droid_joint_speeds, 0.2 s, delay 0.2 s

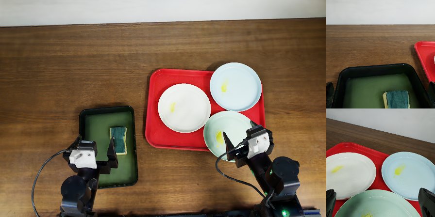R joints 5 17 6 -4 -11 -7, 246 -189 164, 93 27 -26, 31 -94 11, 82. L joints -9 2 0 -10 -3 -3, 238 219 146, 97 -9 -22, -8 -100 5, 92. Camera 36 37 898, 36 -2 -93, -4 -100 0

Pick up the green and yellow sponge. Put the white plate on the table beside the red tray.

[0.03, 0.81, 0.57, -0.41, 0.02, 0.19, 0.26, -0.41, 0.32, 0.19, -0.25, -0.42, -0.22, 0.08]
